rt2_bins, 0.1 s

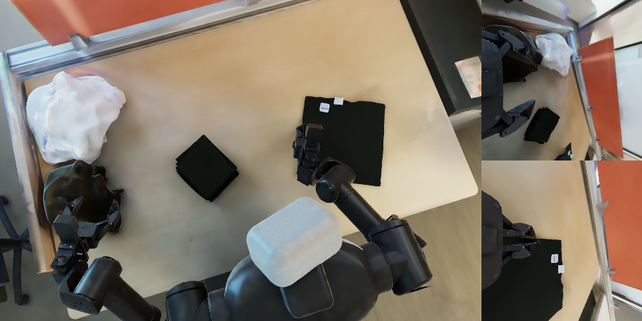R 456 -254 33, 69 -30 -66, -41 -91 -2, 9. L 376 450 243, 76 -30 -58, -37 -93 -1, 92. Camera 131 88 1397, 20 -6 -98, -29 -96 0

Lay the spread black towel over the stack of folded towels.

0 131 137 143 129 127 139 255 128 128 128 128 128 128 0
